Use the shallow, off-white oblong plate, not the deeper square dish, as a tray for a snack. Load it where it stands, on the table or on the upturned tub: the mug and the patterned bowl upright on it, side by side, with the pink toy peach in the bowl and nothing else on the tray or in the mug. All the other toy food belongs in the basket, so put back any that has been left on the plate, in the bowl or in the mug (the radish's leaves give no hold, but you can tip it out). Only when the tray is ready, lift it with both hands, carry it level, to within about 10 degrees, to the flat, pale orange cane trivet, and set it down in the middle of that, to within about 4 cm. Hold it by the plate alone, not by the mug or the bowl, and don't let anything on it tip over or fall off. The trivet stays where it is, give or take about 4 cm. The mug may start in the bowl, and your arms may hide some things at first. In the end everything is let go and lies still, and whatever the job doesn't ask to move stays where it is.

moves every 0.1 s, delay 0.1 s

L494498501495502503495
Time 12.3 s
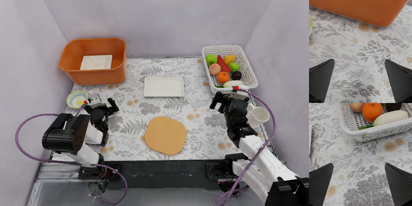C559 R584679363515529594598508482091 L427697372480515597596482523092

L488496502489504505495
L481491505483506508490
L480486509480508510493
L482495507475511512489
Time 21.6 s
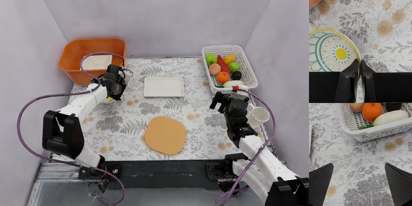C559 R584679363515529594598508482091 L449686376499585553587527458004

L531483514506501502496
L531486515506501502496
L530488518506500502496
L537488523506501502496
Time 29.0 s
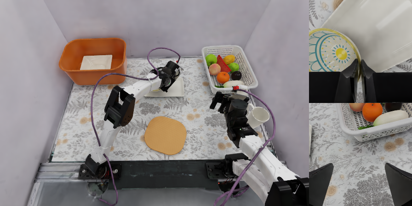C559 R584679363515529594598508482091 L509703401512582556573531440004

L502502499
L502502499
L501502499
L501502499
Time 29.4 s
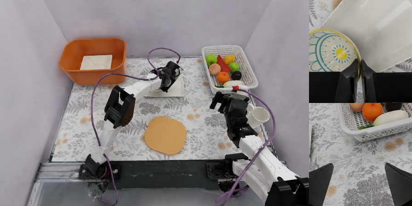C559 R584679363515529594598508482091 L510703400512582557573531439004

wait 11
L499503500
L499505500
L499505500
L499505500
L499505500499500501520
L499505500499500501520
L499504500499500501518
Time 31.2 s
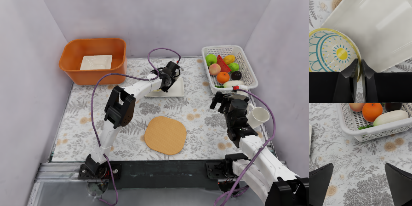C559 R584679363515529594598508482091 L510703401512581557574531440022

L499505499
L499505498
L499505498
L500505498
L500498496
L500491494
L501479491
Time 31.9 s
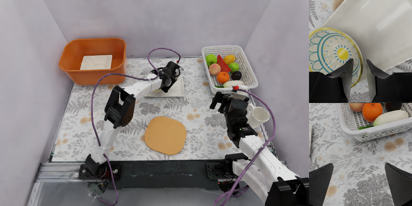C559 R584679363515529594598508482091 L510702401512581557573532440023

L502469489
L502467489
L501468489
L498475491
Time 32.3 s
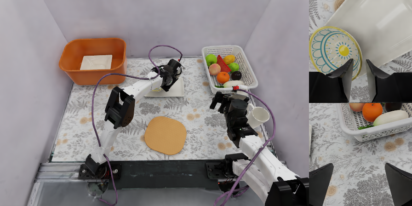C559 R584679363515529594598508482091 L511697399512582556572532438023

L497479493
L498480496
L499480497502499498500
L499479498502499497500
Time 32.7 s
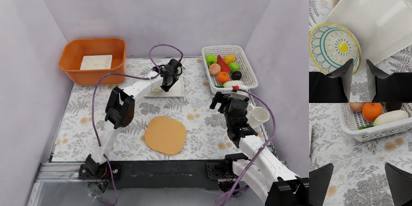C559 R584679363515529594598508482091 L511697398511583554572531438023

L500479498503499497500
L500480498502499498500
L500484499
L500493499
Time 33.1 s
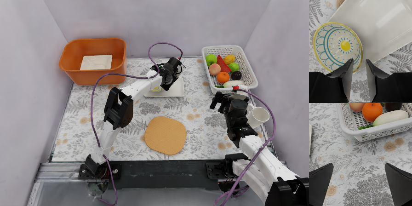C559 R584679363515529594598508482091 L511692398512582556573531439023

hold
L499504499
L500503500
L500503500
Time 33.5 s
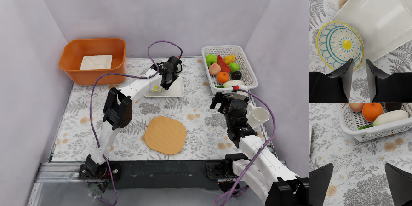C559 R584680363515530594598508482091 L511692397512582556573531439024

L500503500
L500503501
L500503501
L500503501
L500502501
L501503501
L501503501
L501502501
L500502501
L500502501
L500503500
L500503500
R508497495498500500500 L491500499500497495500
R516494489497499500500 L482497497500493489500
R527489482495498499500 L474494495500490485500
R531483479494496498500 L474482497501489480500
R529482478493494498500 L476471504504488477500
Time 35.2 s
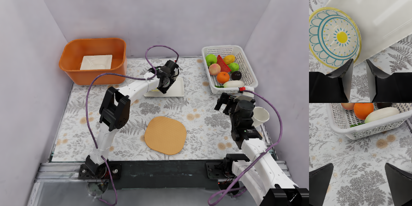C559 R596676358520532593597508476091 L503694393513583554579524444024

R526486477491491498500 L479472505505488477500
R523492475489490498500 L481479501503489478500
R522495474489488499500 L482484498502490479500
R510495481492488499500 L488488499501493483500
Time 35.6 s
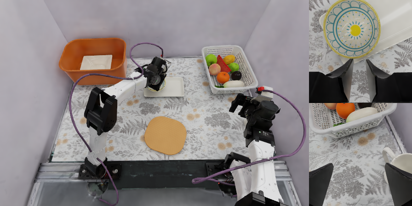C559 R607673351522539590596506474091 L497690393519579558588513454023

R511498482492487499500 L486488499502492483500
R512500482492487499500 L486487500502492482500
R522501479492488499500 L480489496501491481500
R517500483494490499500 L484487499502493484500
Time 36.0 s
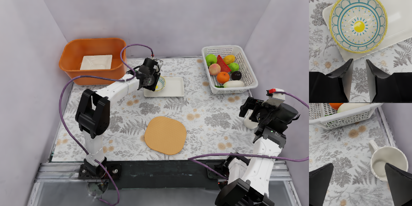C559 R618674343520547586597504476091 L490689392523576560593501463024

R514501485495488499500 L483487500502492482500
R514502485495487498500 L483488498503492481500
R519499483496489498500 L480492496502491481500
R519499484497491498500 L473492496502489478500
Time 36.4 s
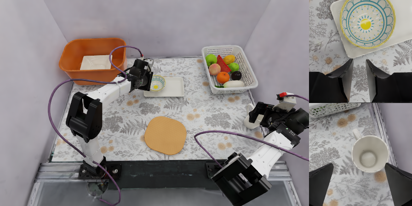C559 R626676338517553583598503478091 L485689391527573562595491470024

R512499488498490498500 L471490497503488475500
R502497495499490498500 L468493495503487472505
R497495499501491499500 L469494496503486472505
R494493502502493499500 L482492499504491477500
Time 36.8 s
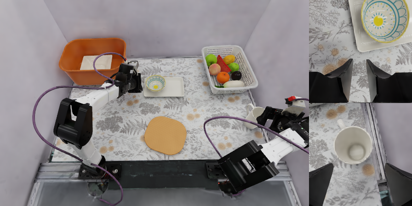C559 R630678334514556582598501483091 L473690389530568567595472486028

R494492502502494500500 L488491499504493479500
R495492503502496500500 L490491499504495481500
R495493503502496501500 L488493497504495483500
R496494502502497501500 L486494497503495485500
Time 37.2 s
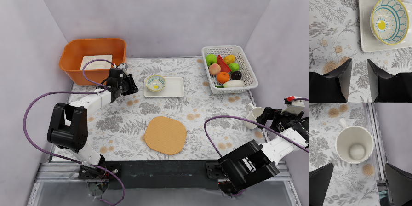C559 R629677334511555583599500486091 L467690388534562571590456496028

R497497501 L492493498504497488500
R498499500 L495493497504498489500
L495493497503498490500
L492494497503498490500
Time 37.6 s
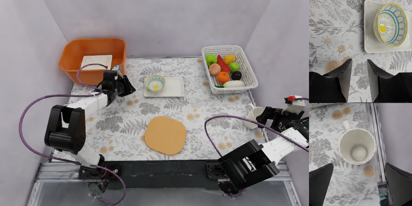C559 R628676335509554584599502488091 L465690388535559573587451499028

L491494497503498491500
L491495496503498491500
L494495496503499492500
L497494496503500493500
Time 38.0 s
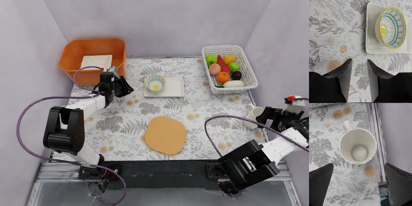C559 R628676335509554584599502488091 L462690388535557574584445502028

L499494497503501495500
L500494496502501496500
L499495496502501497500
L499496496502502497500
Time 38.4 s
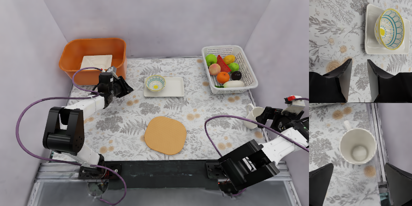C559 R628676334509554584599502488091 L462690388536556575583444502028

L499496497502501497500
L500498499
L501499499
hold
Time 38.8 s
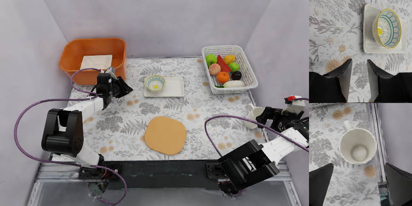C559 R628676334509554584599502488091 L462689387538553576581442500028

hold
hold
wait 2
R500509506
R499517512
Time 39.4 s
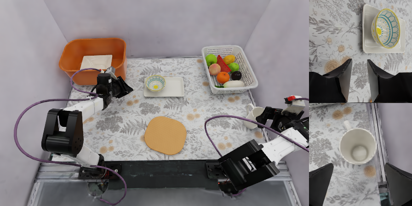C559 R628676335509554584599501488091 L462689387538553576581442500028

R500529519
R498537521
R501533518
R505526516500503499500
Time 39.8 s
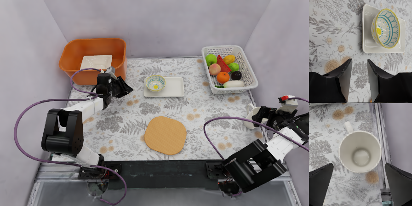C559 R627684340507555584599503490091 L462689387538553576581442500028

R506520515501503498500
R505519513500503498500
R503518511
R502514508
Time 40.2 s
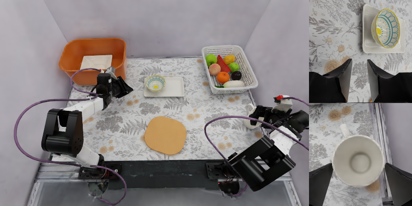C559 R629689344508554584599501489091 L462689387538553576581442500028

R501513506
R499513505
R498515505
R498516505
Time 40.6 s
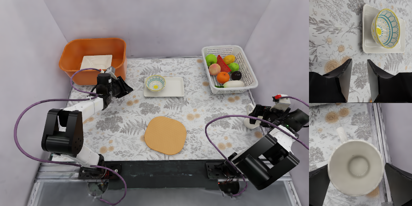C559 R630691346509553584599501488091 L462689387538553576581442500028

R498516505
R498513503
R498510501
R498508500
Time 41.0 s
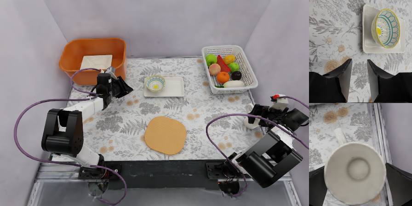C559 R630693347510554584599501488091 L462689387538553576581442500028

R497508499
R497508499
R497508499
R497507499
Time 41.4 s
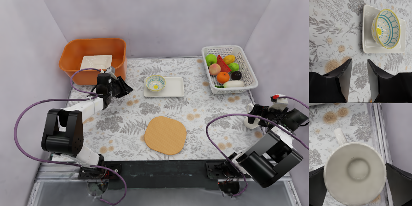C559 R630694347510554584599501488091 L462689387538553576581442500028

R498504499
R499502500
hold
hold
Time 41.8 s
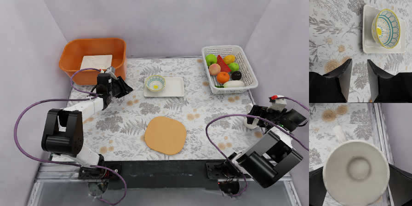C559 R629695347511554583599501487091 L462689387538553576581442500028

hold
hold
R499500500500499501460
R499500500500500501460
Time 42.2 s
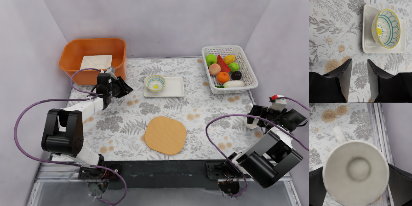C559 R629694347511554583599501487081 L462689387538553576581442500028

R499500499500500500460
R499501499500500500460
R499501499500500500460
hold
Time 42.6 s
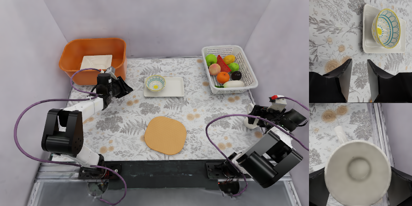C559 R629694347511554583599501487081 L462689387538553576581442500028

hold
R499490499
R499481499
R498464500
R498448501
R489444509502499498490
R479446516504498496490
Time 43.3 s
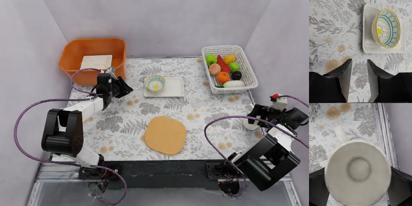C559 R626687347509557582599503487081 L462689387538553576581442500028

R471458517504498497490
R466469516503499498490
R468472516504501498490
R468472518505502497490
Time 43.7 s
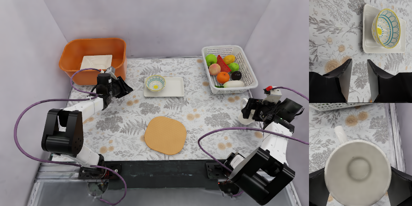C559 R614683350504559581600503493081 L462689387538553576581442500028

R480475515506503497490
R480478514505504497490
R479481515505505497490
R470480518505504497490
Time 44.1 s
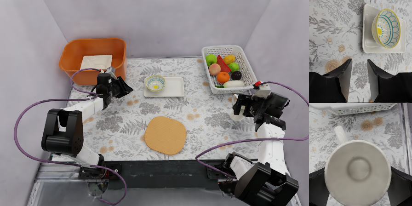C559 R602681354502560580600502496081 L462689387538553576581442500028

R477479516507503497490
R481478517507505498490
R481477519508506498490
R474475523508506497490
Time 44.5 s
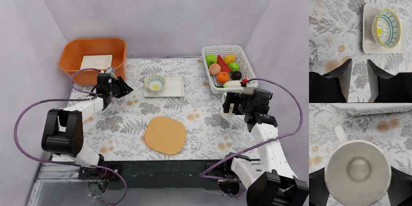C559 R593681356502561579600502497081 L462689387538553576581442500028

R478474523509504498490
R481472528510506498490
R482467534512507498490
R475463541514506498490
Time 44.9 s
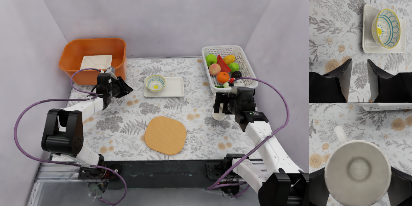C559 R583685357501566575600500499081 L462689387538553576581442500028

R478459539516504500490
R480458543517505501490
R480460546517506501490
R473462551517505500490
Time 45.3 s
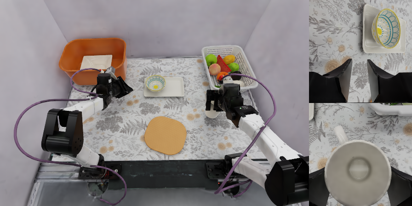C559 R572685364500566575600498501081 L462689387538553576581442500028

R476462545517504501490
R477462546517504502490
R478461549517505503490
R471462555517504502490
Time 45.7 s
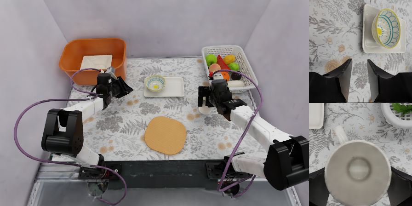C559 R564687371500566575600497502081 L462689387538553576581442500028

R474463548516503503490
R474463547516504503490
R474463548516504504490
R468464554516504503490
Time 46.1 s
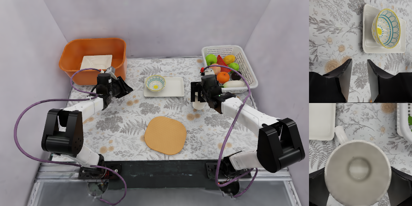C559 R557688378499566575600497504081 L462689387538553576581442500028

R474465547516503504490
R473465546515503504490
R473465547515503504490
R467465553515503504490
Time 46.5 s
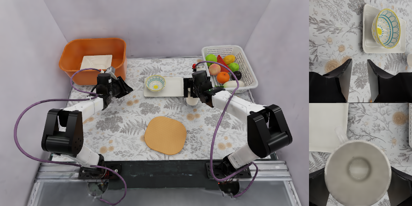C559 R549689386498565576600497505081 L462689387538553576581442500028

R472466545514503504490
R472467544514503504490
R470468544513503504490
R461471549512502505490
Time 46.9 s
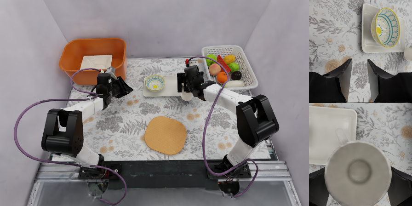C559 R543689395500563578600495504081 L462689387538553576581442500028

R465472540511501505490
R467479535510500505490
R473482533509501504490
R474484536509501504490
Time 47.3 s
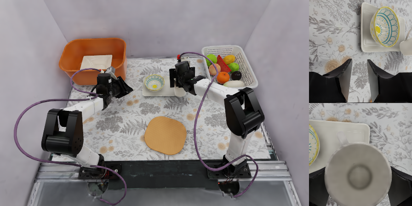C559 R532690404496561579600497507081 L462689387538553576581442500028

R479483531509502503490
R487486522509502503490
R493485517509502503490
R495488515509503503490
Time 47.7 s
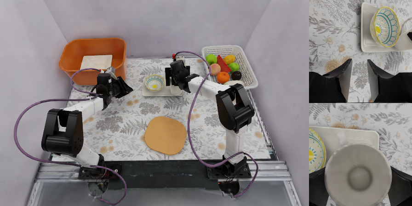C559 R528693407496561579600497507081 L462689387538553576581442500028

R495492514509502503490
R496493513508502503490
R497496511507502502490
R497499510505502502490
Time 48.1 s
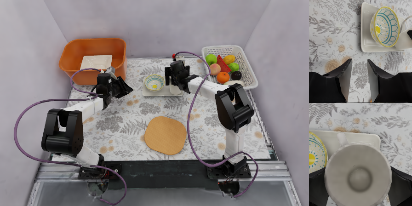C559 R528693409495558581600499507081 L462689387538553576581442500028

R498502509505502501490
R498505507504502501490
R499506506503502501490
R499506505
